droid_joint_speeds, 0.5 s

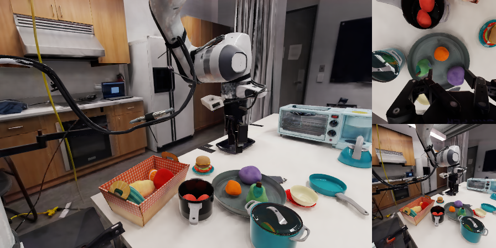R joints -5 20 9 -116 -6 138 41, 604 31 189, 3 -1 -100, 55 84 0, 69. Camera 117 -318 433, 60 75 -26, 78 -63 -3

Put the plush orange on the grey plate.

[-0.03, 0.00, 0.03, 0.00, 0.00, 0.00, 0.01, 0.22]
